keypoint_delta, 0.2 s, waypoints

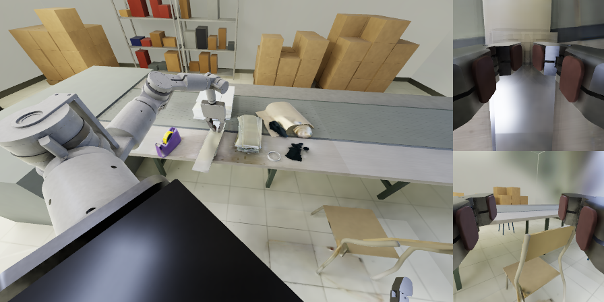R 610 616 1, 65 -13 75, 75 -1 -66, 101. L -57 758 956, 7 97 25, 97 -1 -24, 26. Base. Head 42 46. Camera 782, 1 72 69, 100 -2 0

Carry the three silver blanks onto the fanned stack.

R500500500500500500500500500 L500500500 B497499500
